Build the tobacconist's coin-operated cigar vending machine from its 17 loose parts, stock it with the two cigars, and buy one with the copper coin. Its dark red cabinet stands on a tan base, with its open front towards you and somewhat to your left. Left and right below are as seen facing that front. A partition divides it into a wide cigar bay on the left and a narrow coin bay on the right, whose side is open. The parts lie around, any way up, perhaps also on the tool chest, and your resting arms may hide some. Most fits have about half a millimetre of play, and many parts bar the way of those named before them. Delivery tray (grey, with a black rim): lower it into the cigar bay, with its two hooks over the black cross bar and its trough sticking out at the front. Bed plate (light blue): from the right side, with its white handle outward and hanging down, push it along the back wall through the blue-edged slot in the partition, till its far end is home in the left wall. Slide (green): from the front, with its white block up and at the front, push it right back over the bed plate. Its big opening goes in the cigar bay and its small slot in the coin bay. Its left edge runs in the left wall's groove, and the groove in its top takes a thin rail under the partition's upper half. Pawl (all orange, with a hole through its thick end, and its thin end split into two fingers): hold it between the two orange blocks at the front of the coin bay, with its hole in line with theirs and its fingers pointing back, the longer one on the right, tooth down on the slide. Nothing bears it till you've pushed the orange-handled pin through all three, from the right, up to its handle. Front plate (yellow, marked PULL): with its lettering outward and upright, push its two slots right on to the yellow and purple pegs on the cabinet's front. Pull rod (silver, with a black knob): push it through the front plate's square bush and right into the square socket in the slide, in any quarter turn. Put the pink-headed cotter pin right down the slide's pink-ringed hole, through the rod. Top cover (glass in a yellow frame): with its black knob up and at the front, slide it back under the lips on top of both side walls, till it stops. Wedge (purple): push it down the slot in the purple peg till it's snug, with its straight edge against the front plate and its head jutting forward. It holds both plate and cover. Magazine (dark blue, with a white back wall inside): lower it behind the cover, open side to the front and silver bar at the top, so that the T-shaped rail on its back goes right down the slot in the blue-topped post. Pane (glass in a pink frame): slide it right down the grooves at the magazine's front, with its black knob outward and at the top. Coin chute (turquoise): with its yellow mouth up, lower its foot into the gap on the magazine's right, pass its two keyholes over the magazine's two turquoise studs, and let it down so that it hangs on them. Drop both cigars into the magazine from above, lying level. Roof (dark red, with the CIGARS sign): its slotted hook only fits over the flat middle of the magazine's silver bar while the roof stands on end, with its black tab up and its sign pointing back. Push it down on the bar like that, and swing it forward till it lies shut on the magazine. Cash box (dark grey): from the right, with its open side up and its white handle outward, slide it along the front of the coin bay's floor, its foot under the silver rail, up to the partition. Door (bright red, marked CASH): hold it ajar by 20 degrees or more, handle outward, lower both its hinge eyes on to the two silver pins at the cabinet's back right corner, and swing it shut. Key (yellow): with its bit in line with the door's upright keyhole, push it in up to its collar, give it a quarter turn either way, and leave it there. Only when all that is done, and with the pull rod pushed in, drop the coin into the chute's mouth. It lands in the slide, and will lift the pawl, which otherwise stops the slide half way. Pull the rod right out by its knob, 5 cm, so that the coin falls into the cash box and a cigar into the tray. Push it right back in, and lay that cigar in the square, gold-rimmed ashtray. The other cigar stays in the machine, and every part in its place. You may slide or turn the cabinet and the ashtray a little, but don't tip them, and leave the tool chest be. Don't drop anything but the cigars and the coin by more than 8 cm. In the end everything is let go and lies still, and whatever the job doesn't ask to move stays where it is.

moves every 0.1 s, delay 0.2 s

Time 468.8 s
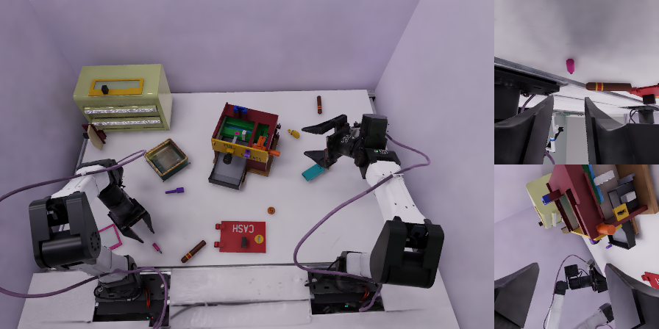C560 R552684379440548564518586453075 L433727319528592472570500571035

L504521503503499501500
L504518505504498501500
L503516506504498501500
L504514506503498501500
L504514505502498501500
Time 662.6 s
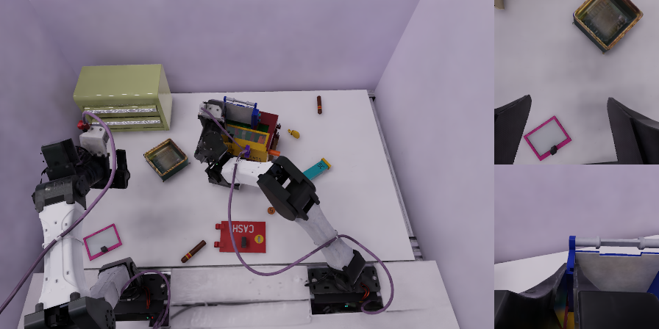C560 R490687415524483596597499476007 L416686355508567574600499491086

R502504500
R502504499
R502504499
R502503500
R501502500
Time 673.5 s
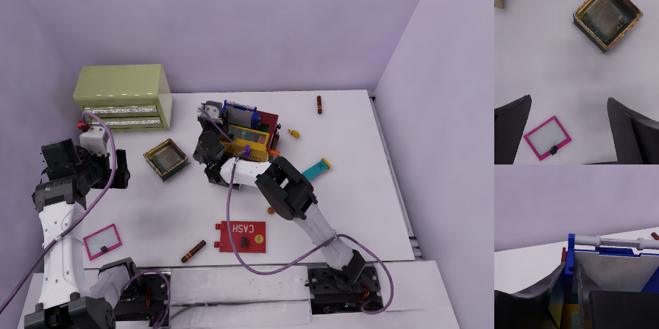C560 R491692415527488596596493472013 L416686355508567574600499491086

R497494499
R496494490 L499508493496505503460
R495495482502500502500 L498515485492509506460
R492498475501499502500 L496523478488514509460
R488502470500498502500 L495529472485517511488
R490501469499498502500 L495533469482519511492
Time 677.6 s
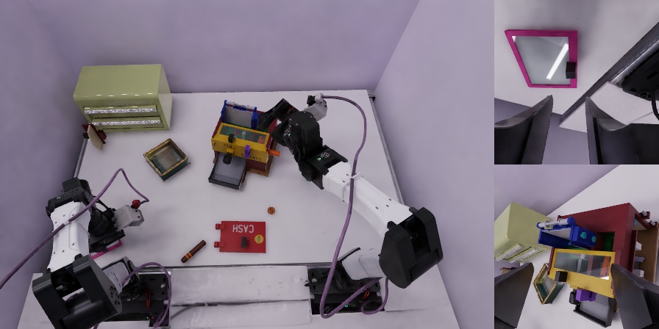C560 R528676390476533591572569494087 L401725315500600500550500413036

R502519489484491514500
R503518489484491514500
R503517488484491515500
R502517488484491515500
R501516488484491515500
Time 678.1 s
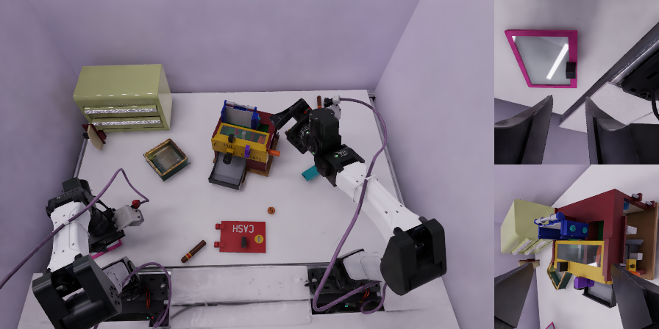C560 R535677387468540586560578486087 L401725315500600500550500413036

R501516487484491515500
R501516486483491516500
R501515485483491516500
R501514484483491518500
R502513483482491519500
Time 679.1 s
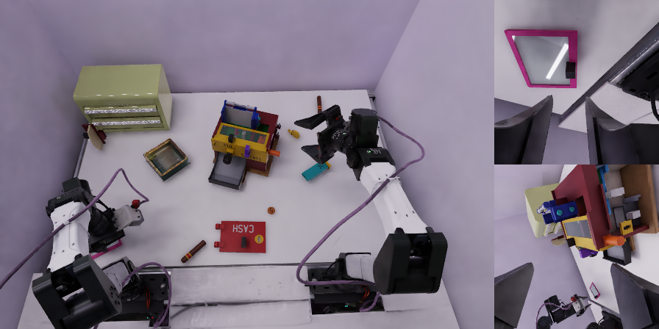C560 R548680381449548571530588463087 L401725315500600500550500414036

R498512497492495508500
R500513500492496507500
R500514501492496507500
R500515501492497506500
R500515501492497506500
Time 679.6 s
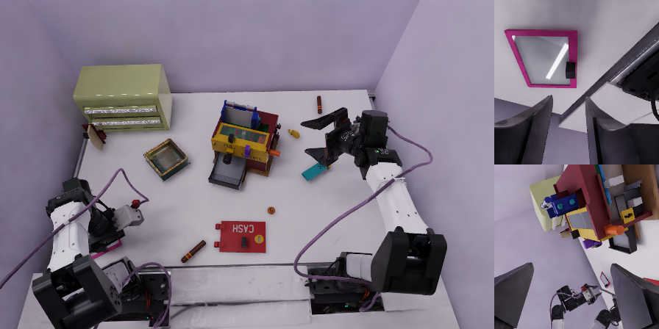C560 R552679379444547568522588458087 L401725315500600500550500414036

R498514501493496505500
R496514500494496505500
R494514500494495504500
R492513500494495504500
R492513501495495503500
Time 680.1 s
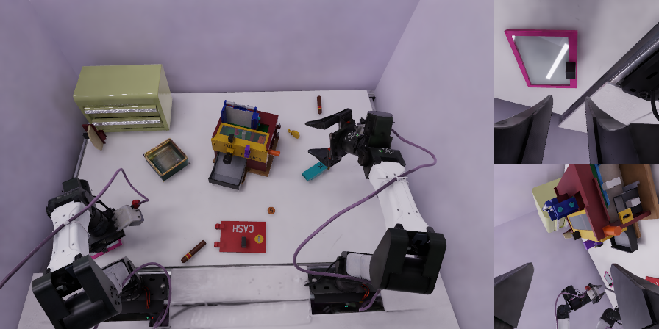C560 R554680379444547568519587456087 L401725315500600500550500414036

R492513501495495503500
R493511501496496503500
R494506500498497502500
R496501499
R498499500
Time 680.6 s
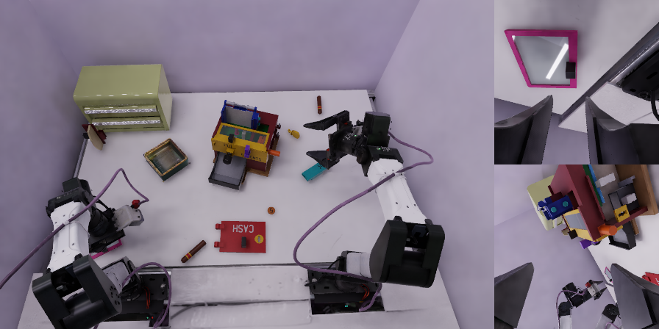C560 R553683380441549564518586452087 L401725315500600500550500414036

hold
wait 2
L500507500
L499515500
L499521499
L499522500
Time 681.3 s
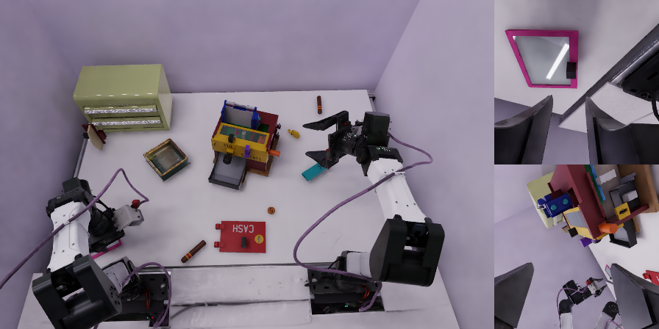C560 R553683379440548564518586452087 L401725315500600500550500414036

L498517502
L497514504
L497512503
L498511502
L498511501
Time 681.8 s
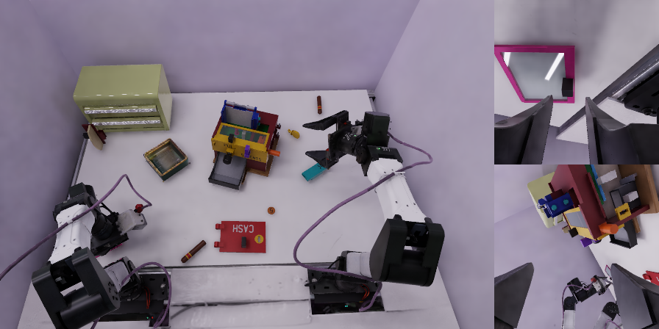C560 R552683379440548564518586453087 L402733315500600499550499414036

L498510501
L499509501
L499508500
L499506500
L499504500
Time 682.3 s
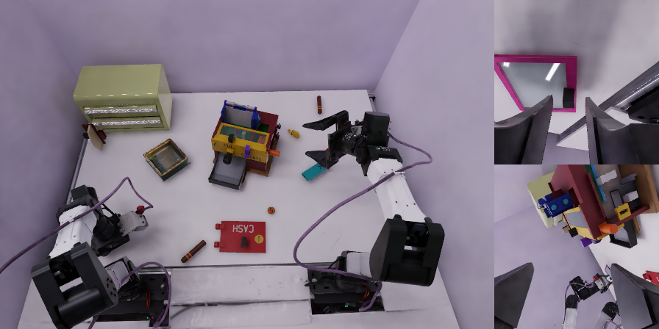C560 R552683379440548564518586452087 L401736315500600500550500414036

L499502499
hold
L500501498
L500501498
L500501498
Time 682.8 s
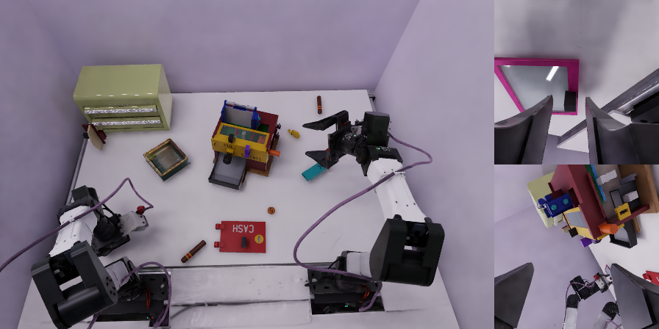C560 R552683379440548564518586452087 L401737315500600500550500414036

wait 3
L500500500499500500463
L500500500499501500463
L500500500499501500476
L499500501500501501488
L500500500499501500488
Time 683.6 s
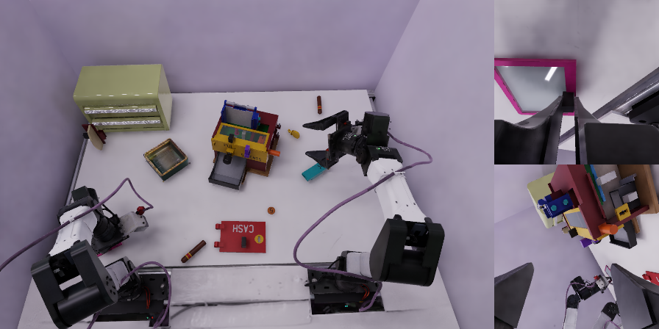C560 R552683380440548564518586452087 L401737315500600500551500414012

L499500501500500500488
L499500501
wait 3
L501496499499500500490
L501492497498500500490
L502488495
L503484494497500499490
L501481497
L500479500500499501490
L499479504502498501490
L498479505502496502490
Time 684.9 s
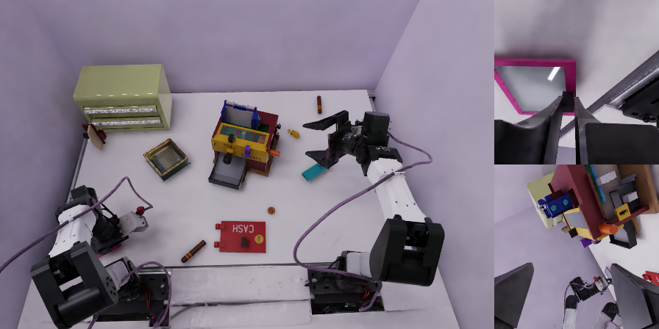C560 R552683380440548564518586452087 L402734313502600496551496414012

L498482506502493502490
L499484506502490502490
L500487505502485501490
L500488506502482501490
L500488509502478501490
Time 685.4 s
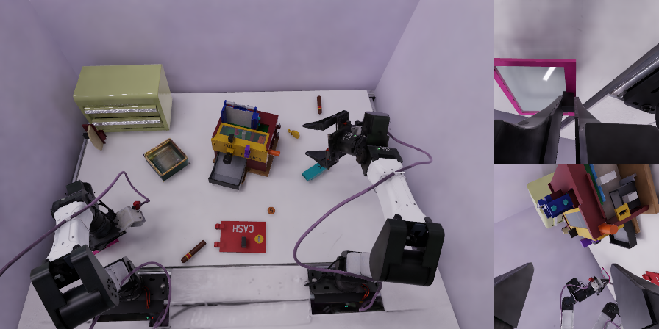C560 R552683380440548564518586452087 L401730315501600499556499417012

L500489511502475500490
L500489514502472500490
L500490516502471500490
L500490518502469501490
L501491520503468501490
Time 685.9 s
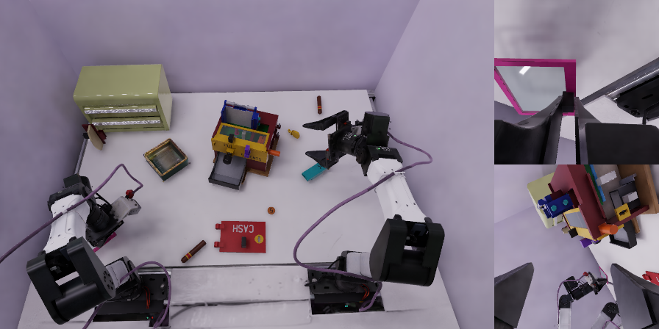C560 R552683380440548564518586452087 L400728318501600498575498434012

L500491522504468501490
L500492522504467502490
L500493523504468502490
L501495523504467502490
L501496523504468501490
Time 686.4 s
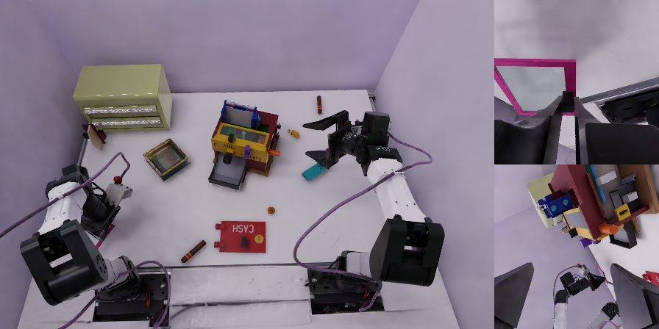C560 R552683380440548564518586452087 L400727322502600497593498463012

L500496523504468502490
L500496522504470502490
L499496521504472502490
L498497520505475502490
L497497521505478502490
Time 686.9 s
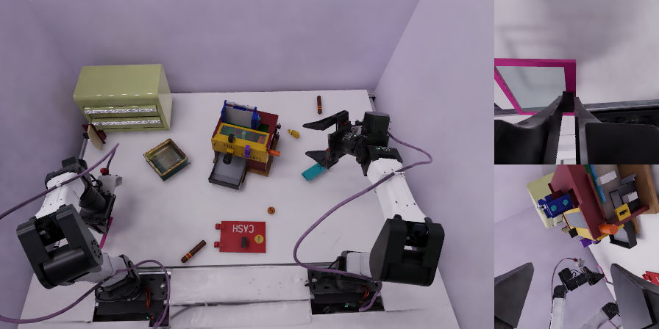C560 R552683380440548564518586452087 L400728327502600497600498495012

L496500520506483503490
L496503520506487503490
L496505516505491502490
L497507512504493502490
L499507508503495501490
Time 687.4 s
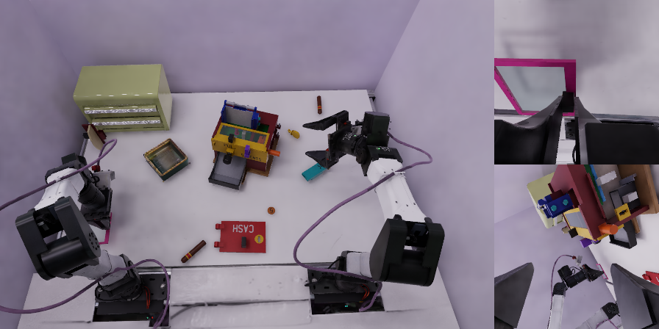C560 R552683380440548564518586452087 L400730331501600500599499512012

L500505506503496501490
L501505502501497501490
L502506500
L503507499499497500490
L503505499
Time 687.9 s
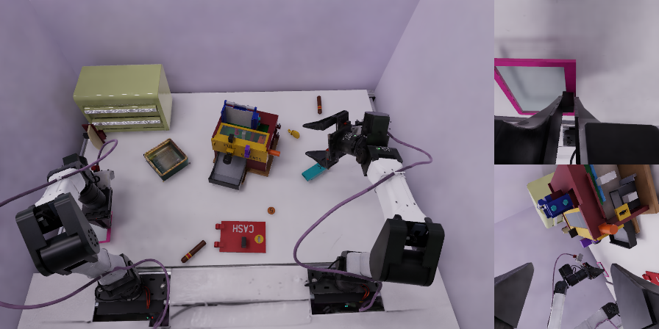C560 R552683380440548564518586452087 L400732332500600501599500513012

L501502502
L501500503501497501490
L501499503502497501490
L501499503502498501490
L501499502
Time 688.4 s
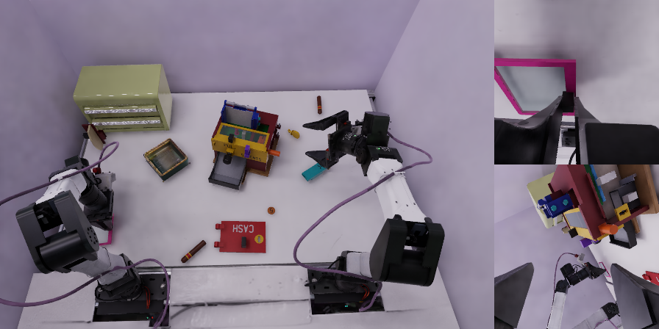C560 R552683380440548564518586452087 L400733331501600499599499514012

L500499502
L500499502
L500498502
L500498501
L500498501
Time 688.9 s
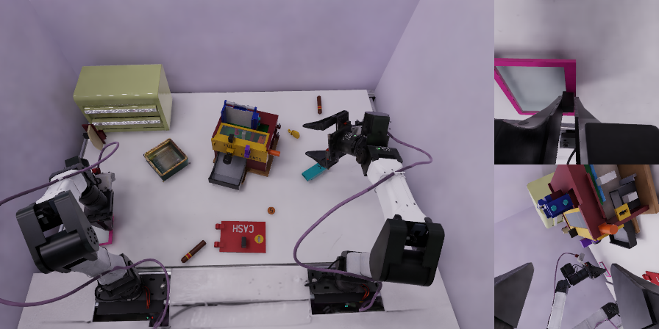C560 R552683380440548564518586452087 L400734331501600500599499516012

L500498501
hold
hold
hold
hold
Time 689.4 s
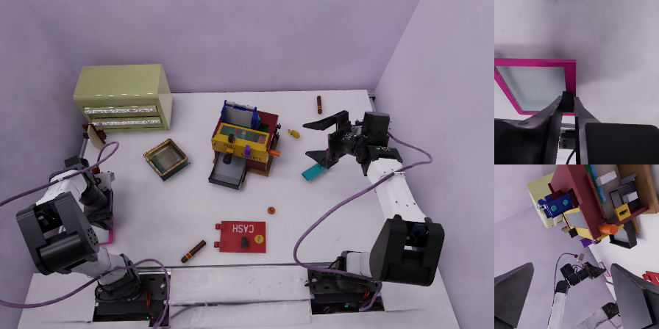C560 R552683380440548564518586452087 L400734332500600501599499516012

L500502500
L500504501
L500507501
L501508501
L501510500
L501511500
L500509500
L500507500
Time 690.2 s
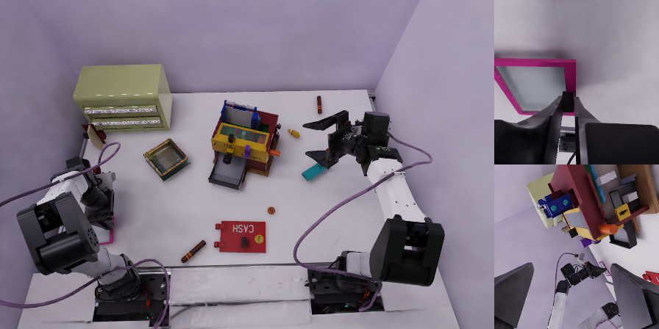C560 R552683380440548564518586452087 L400735332500600502599500516012

L500506500
L500506499
L501506499
L501505498
L500503499
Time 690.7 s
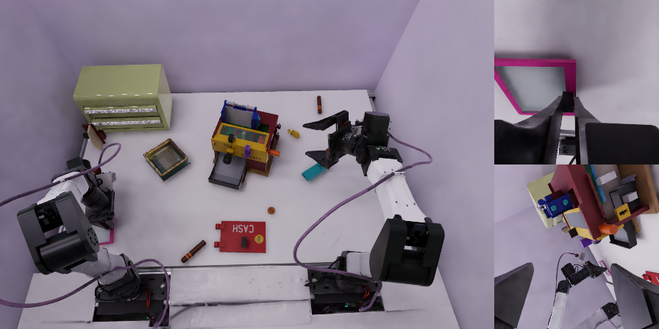C560 R552683380440548564518586452087 L400736332500600502599500516012

hold
hold
L500500499499501500524
L500500499499501500524
L500500499499500500523
